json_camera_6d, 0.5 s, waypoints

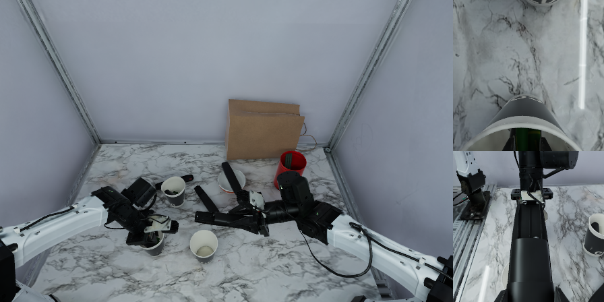R 19 186 654, -95 22 24, 1 -72 69, 33. L -234 282 769, 28 66 70, 0 72 -69, 19. Camera 853, 2 -68 -73
{"right": {"position": [0.019, 0.186, 0.654], "rotation": [-0.320, -0.659, -0.681, 0.007, -0.720, 0.693], "gripper": 0.033}, "left": {"position": [-0.234, 0.282, 0.769], "rotation": [0.961, -0.192, -0.198, 0.003, 0.725, -0.689], "gripper": 0.019}}

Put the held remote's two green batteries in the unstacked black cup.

{"right": {"position": [0.019, 0.186, 0.654], "rotation": [-0.320, -0.659, -0.681, 0.007, -0.720, 0.693], "gripper": 0.000}, "left": {"position": [-0.237, 0.288, 0.775], "rotation": [0.971, -0.164, -0.173, -0.002, 0.722, -0.692], "gripper": 0.012}}
